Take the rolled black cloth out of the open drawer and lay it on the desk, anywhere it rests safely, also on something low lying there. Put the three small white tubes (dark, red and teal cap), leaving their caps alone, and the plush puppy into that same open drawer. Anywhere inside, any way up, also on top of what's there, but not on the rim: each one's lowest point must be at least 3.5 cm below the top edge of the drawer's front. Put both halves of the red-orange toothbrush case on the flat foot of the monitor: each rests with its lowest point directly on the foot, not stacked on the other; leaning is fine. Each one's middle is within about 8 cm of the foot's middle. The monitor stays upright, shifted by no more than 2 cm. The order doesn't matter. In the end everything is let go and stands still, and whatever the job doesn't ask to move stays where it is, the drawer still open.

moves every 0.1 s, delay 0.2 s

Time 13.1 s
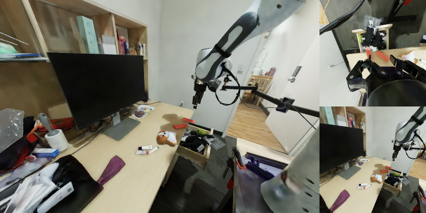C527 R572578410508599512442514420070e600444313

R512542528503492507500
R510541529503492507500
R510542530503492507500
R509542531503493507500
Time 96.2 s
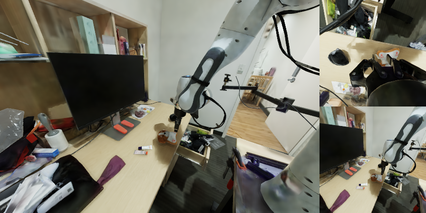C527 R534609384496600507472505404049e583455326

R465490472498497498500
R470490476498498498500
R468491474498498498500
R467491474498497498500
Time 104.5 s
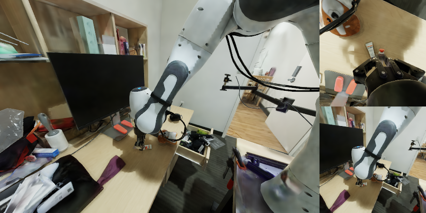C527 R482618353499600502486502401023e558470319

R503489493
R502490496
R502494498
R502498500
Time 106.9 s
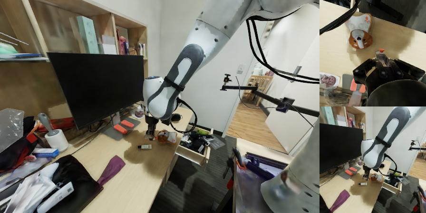C527 R496608362499600502479501402023e568461320

R540490524503503502490
R534491520503502502490
R535490521503502502490
R536490522503502502490
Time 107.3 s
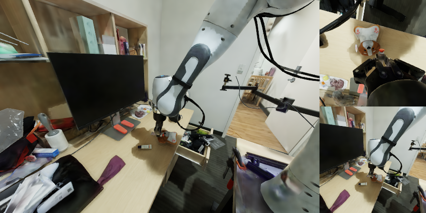C527 R507608370499600503475503403023e573459322

R540490525503503502490
R534491521502502502490
R535490522503502502490
R535490523503502502490
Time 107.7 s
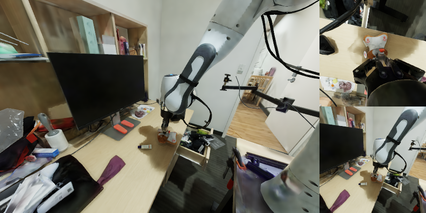C527 R516607376498600504473504404023e576457323

R538490525503503502490
R532491520503502502490
R534491521503502502490
R535491522503502502490
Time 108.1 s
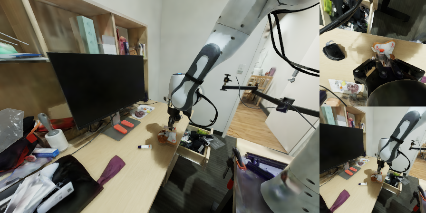C527 R527606384497600506469504405023e581456325

R539491525503503502490
R533491521503502501490
R535493521503502501490
R535495520503502501490
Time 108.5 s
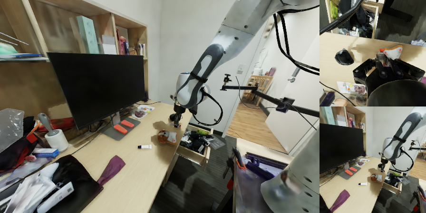C527 R537605392496600507466505406023e585455327

R539497522503503502490
R533497518503502501490
R535501518503502501490
R536504517503502501490
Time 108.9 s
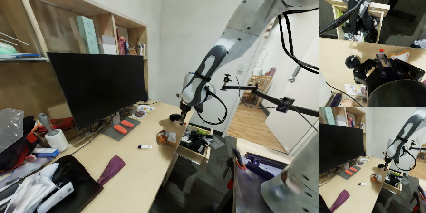C527 R546605397496600508463506407023e588455329

R539508519503503502490
R533509516503502502490
R533514515503502501490
R532518514503502501490
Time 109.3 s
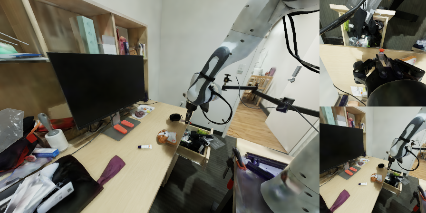C527 R558606403496599510460507409023e593455332

R534522514503502502490
R528519512503502502490
R527524512502502502490
R525529513502502502490
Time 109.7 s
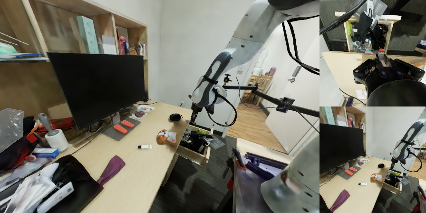C527 R569611407495599512457509410023e596458336

R525534514503502502490
R518529514503502501490
R510535514
R502540515
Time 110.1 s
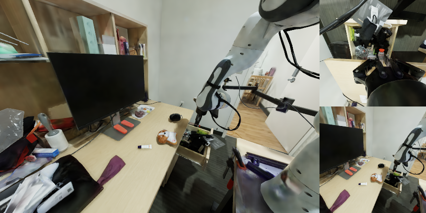C527 R578618409495599513454509412023e599462342

R499546516
R500540515
R498543515
R497545516
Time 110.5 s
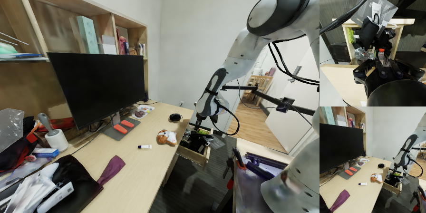C527 R580627411494599513453509412023e599469349

R495549517
R495541516
R493543516502498500490
R490545517502498499490
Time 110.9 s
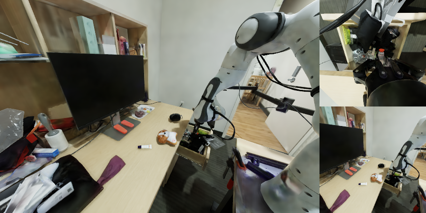C527 R579640413494599513452508413023e598480356

R489546517502498499490
R489540515503498499490
R491537514503498499490
R493533513503499499490
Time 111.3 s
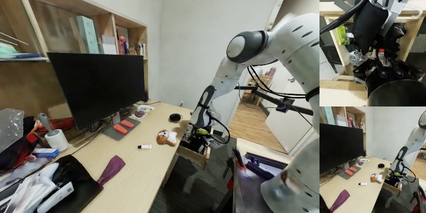C527 R577652416493599512453508412023e596491361

R495529513503499499490
R496525512503499499490
R497519510503499498490
R498517509
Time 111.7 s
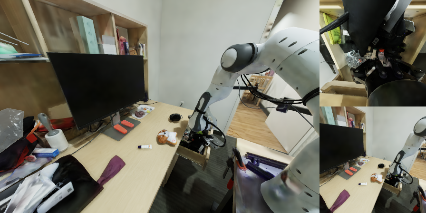C527 R574661417493599513453508412023e595500364

R499514507
R499513507
R500513506
R500513506
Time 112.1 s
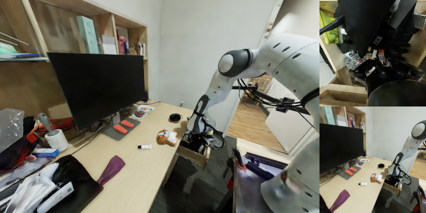C527 R574665419493599513454508412023e594504365

R500513506
R500510505
R500508505
R500505504502500499514
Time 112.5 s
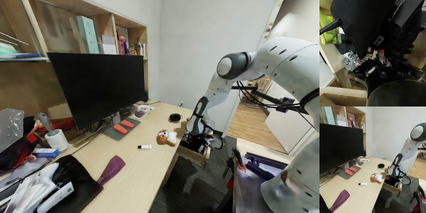C527 R573668419493599513454508412023e593507365

R501503504502500499510
R501503503502500499510
R501503503
R501503502
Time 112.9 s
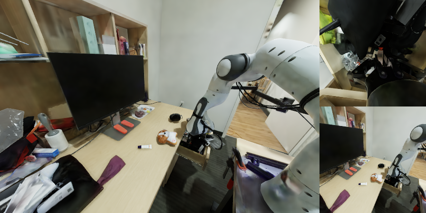C527 R573668420493599513454508412032e593508366

R500502501
hold
hold
hold
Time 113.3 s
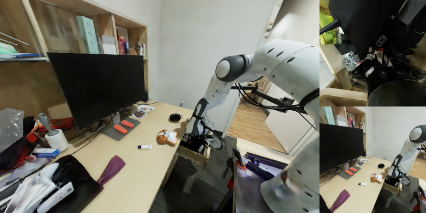C527 R574669420494599515453510412033e592509365

hold
hold
hold
hold
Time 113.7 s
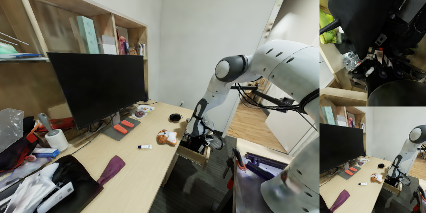C527 R573669420494599515454510412033e592509365

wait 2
R501490498
R502481497
R505460494
R508440490
R510422485
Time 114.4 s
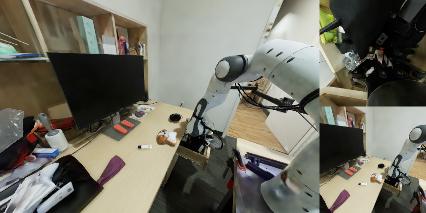C527 R573668421494599516454511412033e592507365

R512411481
R511430479497500499500
R511429475496498499500
R510428473495497499500
